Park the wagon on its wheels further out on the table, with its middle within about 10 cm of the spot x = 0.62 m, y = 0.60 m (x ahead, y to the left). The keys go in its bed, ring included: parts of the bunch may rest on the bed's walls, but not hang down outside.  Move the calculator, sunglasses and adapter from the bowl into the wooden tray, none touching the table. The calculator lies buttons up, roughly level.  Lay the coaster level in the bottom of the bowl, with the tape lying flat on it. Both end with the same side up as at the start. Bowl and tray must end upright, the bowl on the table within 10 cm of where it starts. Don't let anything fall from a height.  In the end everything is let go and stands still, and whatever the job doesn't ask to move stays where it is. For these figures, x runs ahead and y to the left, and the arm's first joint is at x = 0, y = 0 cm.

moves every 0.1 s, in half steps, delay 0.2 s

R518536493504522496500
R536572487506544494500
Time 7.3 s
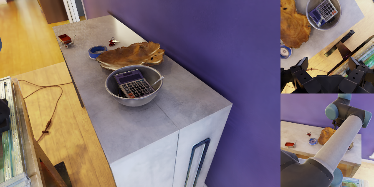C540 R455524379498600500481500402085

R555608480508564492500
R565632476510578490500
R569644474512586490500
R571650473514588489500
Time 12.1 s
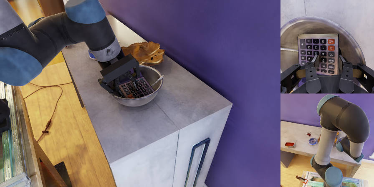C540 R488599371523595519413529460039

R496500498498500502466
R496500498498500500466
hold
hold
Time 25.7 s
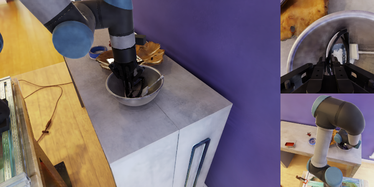C540 R487604382500600500592500461009

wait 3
R498492500500500502490
R498484500
R498450500
R500416500
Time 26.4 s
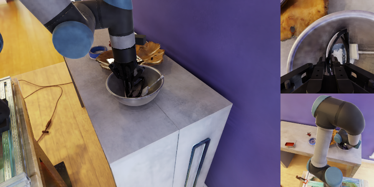C540 R487604382501600500592500461009

R502380500
R502354500
R502378500
R502410500
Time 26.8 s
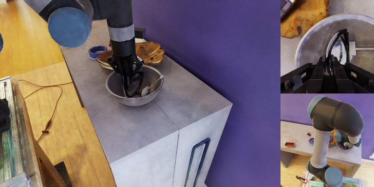C540 R487598382499600500592501461009

R502446500
R502470500
R504482500
R504490500
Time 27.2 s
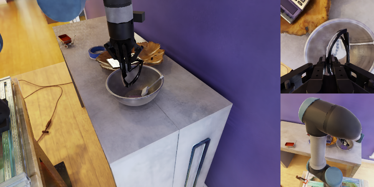C540 R487585382499600500592501461009

R504494500
hold
hold
R500504500
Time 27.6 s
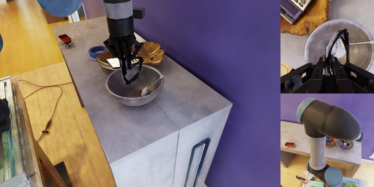C540 R487582382500600500592500461009

R500504500
R500504500
R498504500
R498504500
R498504500
R498504500
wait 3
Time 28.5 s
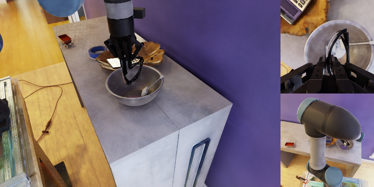C540 R487583382500600500592500461009

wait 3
R516498547500484500491
R533498591500470500491
R549498636500456500491
R558498664500448500491
R563498680500444500491
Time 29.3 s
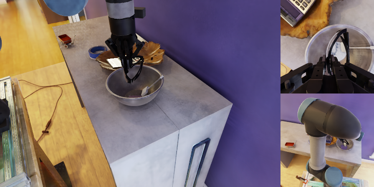C540 R488583385500600500593501464009

R565498686500442500491
R567498691500440498491
R567500691500440498491
R562510674500446498491
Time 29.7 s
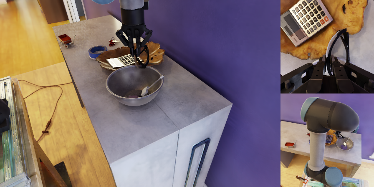C540 R496583407499600500599501488009

R554522654500452500491
R540546614500464500491
R527566579500476500491
R516572547500486500491
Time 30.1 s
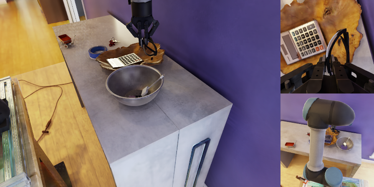C540 R503584426500600500600500509009

R509572526500492500491
R505558514
R506544508
R504528506
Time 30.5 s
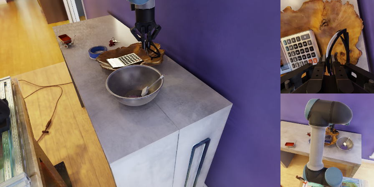C540 R506592435499600500598501518009

R502518504
R500510502
R500506502
R500504502
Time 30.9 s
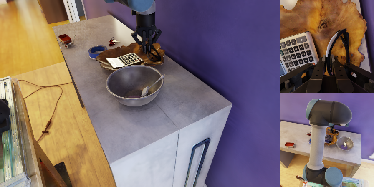C540 R506596435500600500598500519009

hold
hold
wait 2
R500502502500500500521
R500502502500500500521
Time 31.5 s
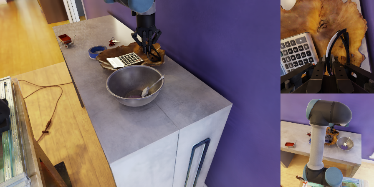C540 R506597435500600500598500519009

R500502502500500500521
R500502500500500500521
R500502500500500500512
hold
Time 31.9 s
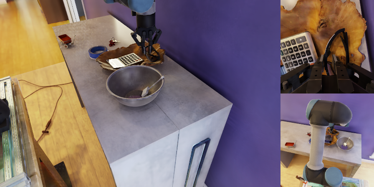C540 R506597435500600500598500519024

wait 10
R500462500
R500424500
R501404478500484500500
R506394456500470498500
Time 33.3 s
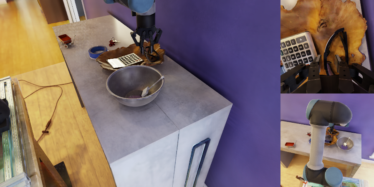C540 R506596435499600500598501519030

R509414408500440498500
R513440366500414498500
R514464330500390498500
R515480308500376500500
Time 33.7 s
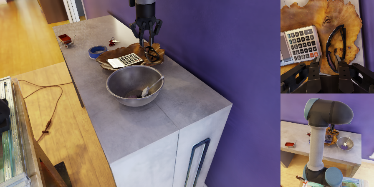C540 R506586431499600500595501531030

R515490296500368500500
R516494290500364500500
R516498286500362498500
R518498283500360498500
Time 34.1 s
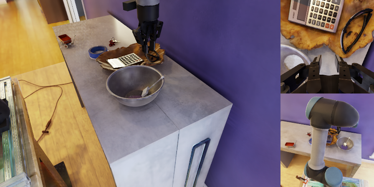C540 R508583409499600500570501572030

R514498330500392498500
R511496376500422498500
R507496422500452498500
R504496456500474498500
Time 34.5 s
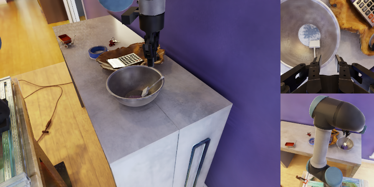C540 R510584387499600500525500597030

R503496478500488498500
R502494488
R502494494
R502494496
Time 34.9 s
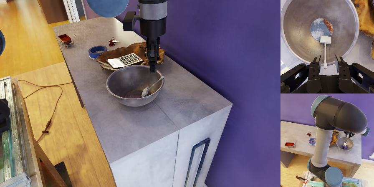C540 R510584380500600500510500600030

R502496498
hold
hold
hold
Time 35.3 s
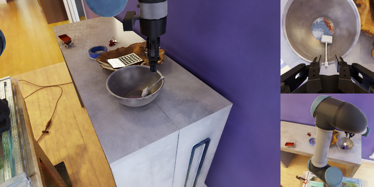C540 R510583379500600500509500600030

hold
R490528498
R478554495
R476580495
R476600495
R482596495
R488588498
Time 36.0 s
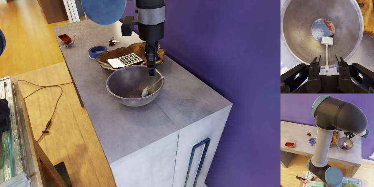C540 R509588379501600500509500600030

R492568498
R494552500
R496534500500500502488
R496522500500500502488
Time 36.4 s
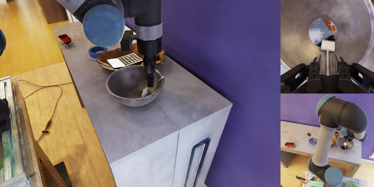C540 R507597378501600500510500600030

R496514500500500502488
R496510500
R496508500
R498508500
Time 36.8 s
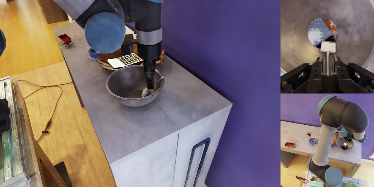C540 R507600378501600500510500600019

R498506500
hold
hold
hold
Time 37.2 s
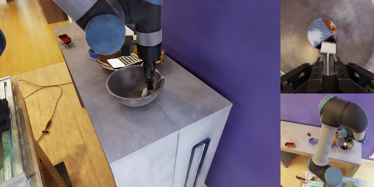C540 R507601378500600500510500600018

hold
hold
R500496500500500500482
R500492500500500500482
R500480500500500500482
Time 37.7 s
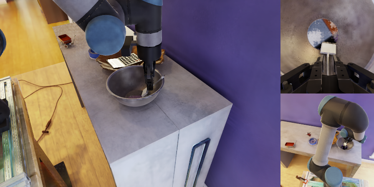C540 R507601378500600500510500600018

R502466500
R502430500500500500494
R504396500
R504366500
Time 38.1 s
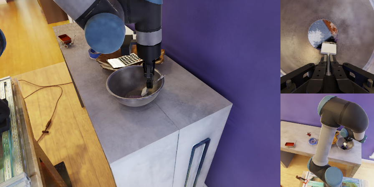C540 R506600378499600500510500600004

R504348500
R504376500
R504412500
R502446500
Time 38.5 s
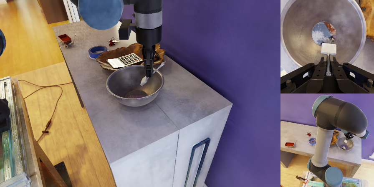C540 R506587378499600500510500600004

R504470500
R504482500
R504488500
R504492500
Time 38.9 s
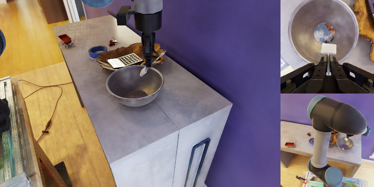C540 R506579378499600500510500600004

R502494500
hold
hold
hold
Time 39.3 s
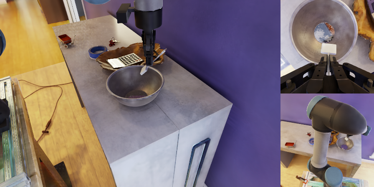C540 R507577378500600500510500600004

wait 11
R474502545495478520496
R451502590491454538496
R429500634488432556496
R414498661486416566496
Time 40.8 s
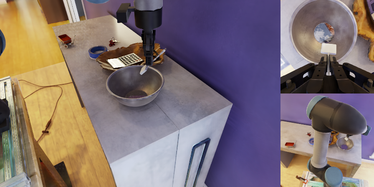C540 R507577379499600500509500600004

R410500669484412567496
R410504667484412567496
R425524637486428556496
R442544608490444544496
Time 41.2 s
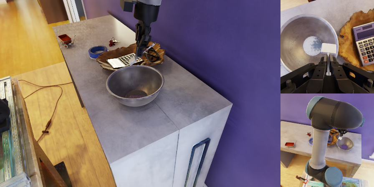C540 R497578397474596490475504597004

R461568571493464530496
R478588543495478518496
R489592524498488510496
R495592514500494504496
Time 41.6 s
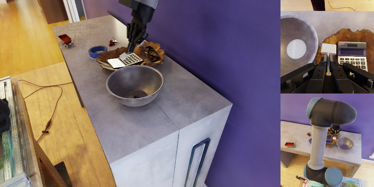C540 R489583411460589477451501587004

R500574508
R498560504
R498538504
R498524502
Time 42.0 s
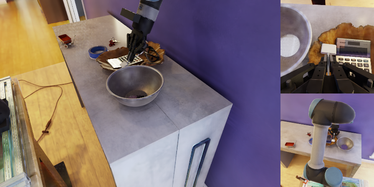C540 R488593413458587475448500586004

R498512502
R498506502
R498504502
R498502502
